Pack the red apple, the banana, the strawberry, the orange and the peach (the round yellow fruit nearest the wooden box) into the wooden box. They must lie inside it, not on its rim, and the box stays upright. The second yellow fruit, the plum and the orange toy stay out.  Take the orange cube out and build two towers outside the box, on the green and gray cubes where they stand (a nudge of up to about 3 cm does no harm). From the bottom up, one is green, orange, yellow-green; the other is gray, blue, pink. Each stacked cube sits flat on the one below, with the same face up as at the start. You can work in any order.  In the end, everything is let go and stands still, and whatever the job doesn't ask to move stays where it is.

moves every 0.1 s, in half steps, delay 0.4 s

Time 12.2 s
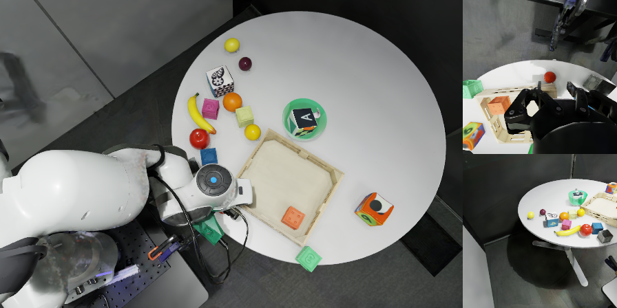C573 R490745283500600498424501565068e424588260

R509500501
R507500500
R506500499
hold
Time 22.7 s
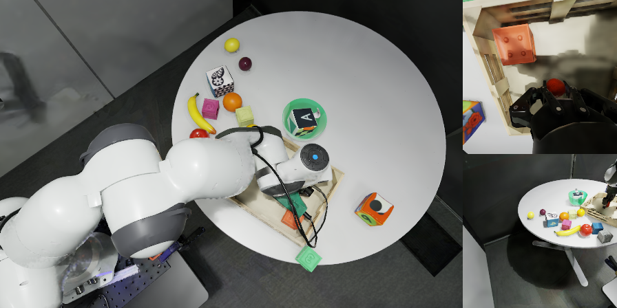C573 R547764302500600500423500564048e460624274

hold
hold
hold
hold
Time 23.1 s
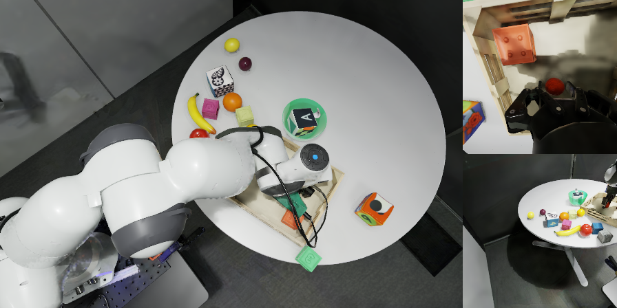C573 R547764302500600500423500564065e460624273

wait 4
R492486497
R485474494
R485448483
R484424470500496500500
R485408441500492500513
R484400414500488500513
R482410400500486500510
R480426399499486502500
R477448424499486502500
R478464441500486500500
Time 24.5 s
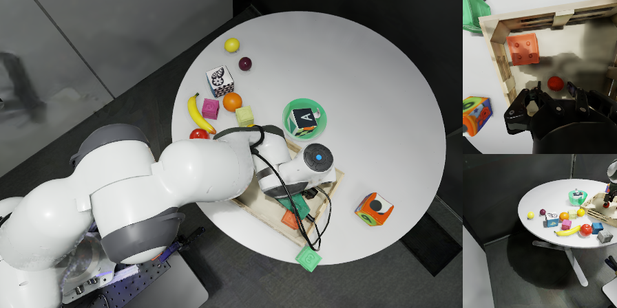C573 R548756298500600500423501564073e458619271

R480476452500486500500
R481480458502488501500
R484484467502490501500
R484488470500490500500
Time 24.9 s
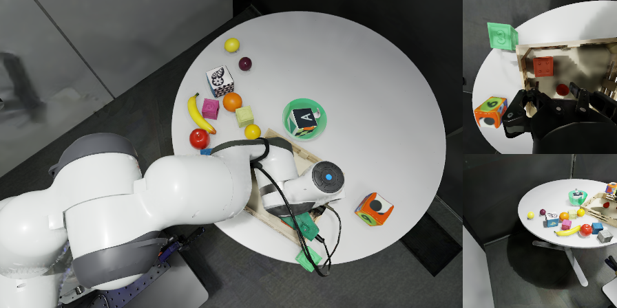C573 R549746284500600499421501561078e455612264

R485494475501490498500
R486496478501490498500
R488498479501492498500
R491496482501492498500
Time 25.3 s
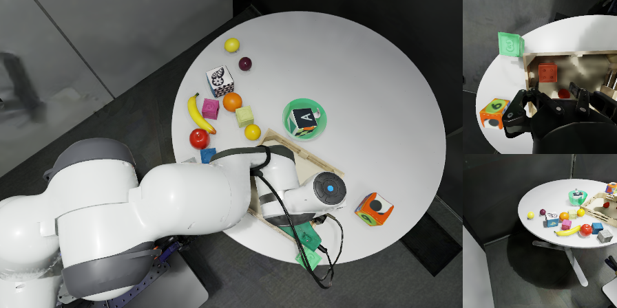C573 R548745279500600499419500558078e454610262

R492500487502494497500
R494504491502494497500
R495508494502494497500
R495506497502494497500
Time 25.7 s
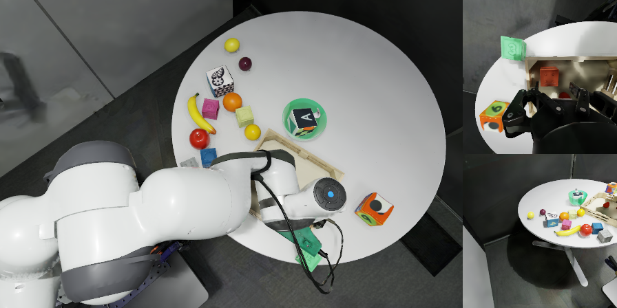C573 R547745276499600499418500557078e454610260

R498504499502494497500
R500502500503494495500
R500502500503494495500
R500502500503494495500
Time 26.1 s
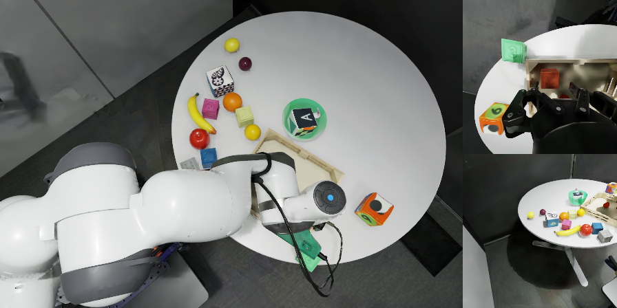C573 R547746274498600499417499556078e454610260

R500502500502494497500
hold
hold
R498498503
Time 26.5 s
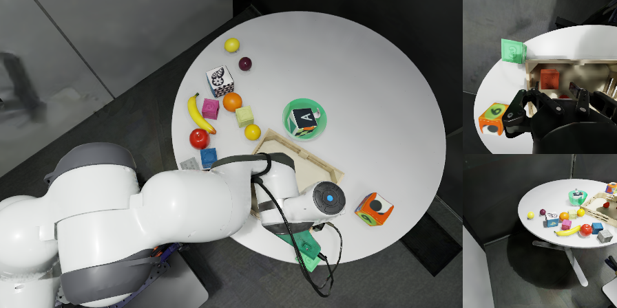C573 R547746274498600499417499556078e454610260

R498496503
R498496503
R498496503
R499496502
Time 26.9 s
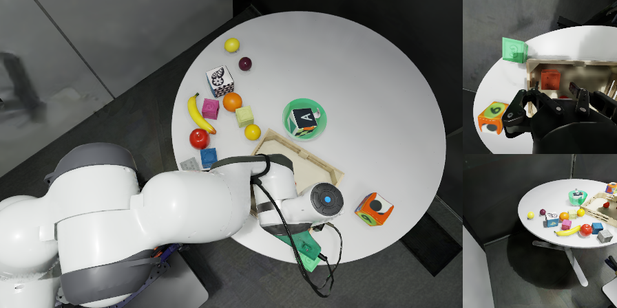C573 R547747274500600499416500554078e454610260

R499496502
R497496501
hold
hold
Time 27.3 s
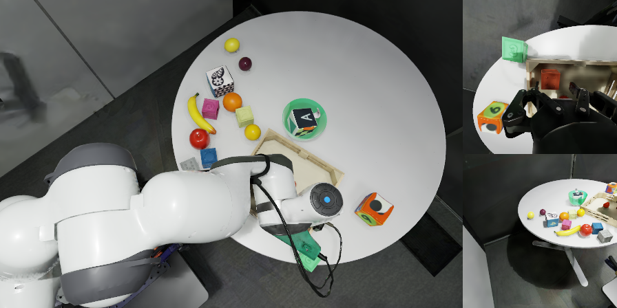C573 R547747274500600499416500553078e454610260

hold
hold
hold
hold
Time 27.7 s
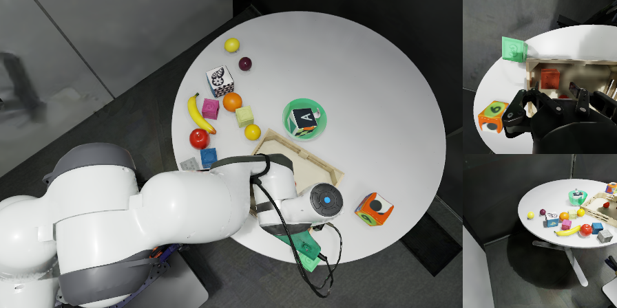C573 R547747274500600500416500554078e454609260

R511520502
R518540505
R521560505500498500500
R523578506
R525580503
R525576503
R525562503
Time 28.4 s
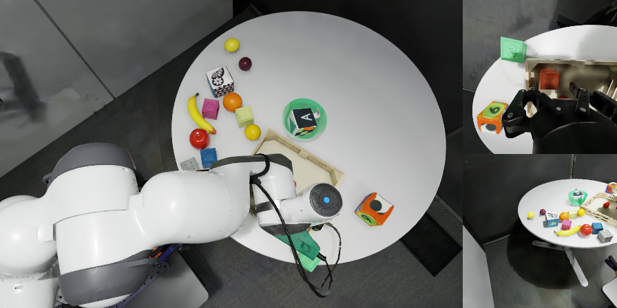C573 R546747274500600500416500554078e454609260

R527550504
R518530503
R509516501
R507510500
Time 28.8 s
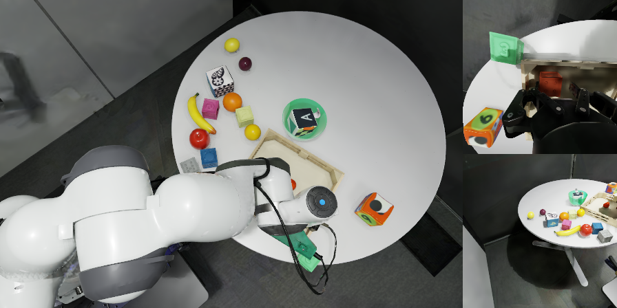C573 R546757274499600500415499553078e458614260

R507508500
R507508500499500497460
R507510500499500497460
R506510502499500497460
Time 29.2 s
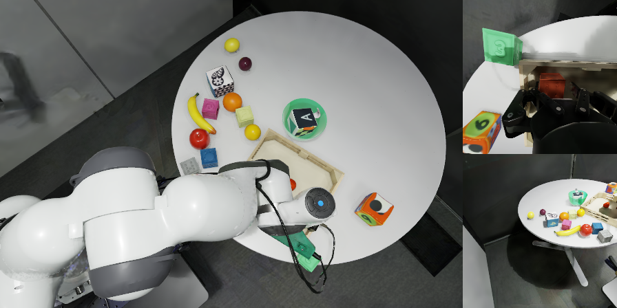C573 R546760274499600500415499553078e460617261

R504510501501500498460
R503510499500498500460
R503510499500498500460
R494496498500500500460
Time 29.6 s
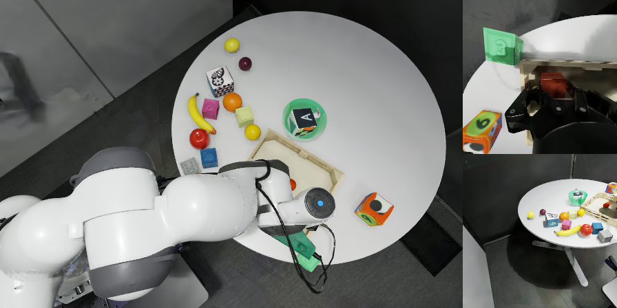C573 R546760274499600500415500553064e460617261

R485480497500500500460
R486452495
R486422495
R493382485500502500490
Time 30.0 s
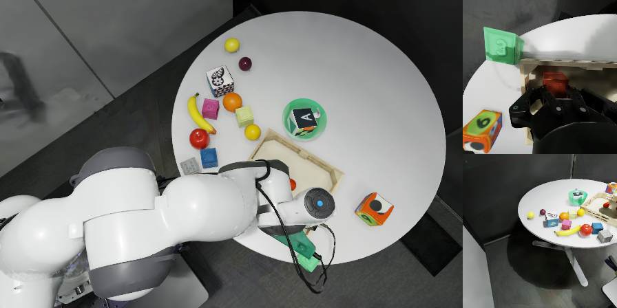C573 R547760274500600500415500553045e460617261

R495352472499504502490
R503344443499508502490
R510348419498512503490
R513386404498514503490
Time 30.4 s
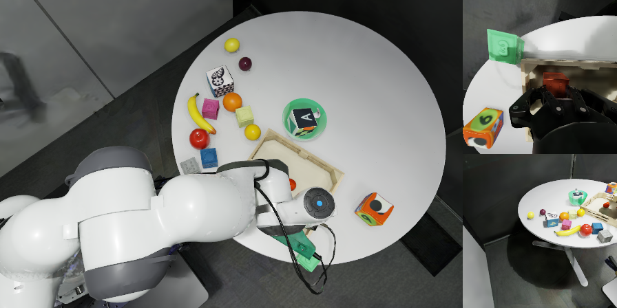C573 R547758274501600500415501553045e459615260

R516422399497514505490
R518450410497512505490
R526476416497512505490
R531488420498510503490
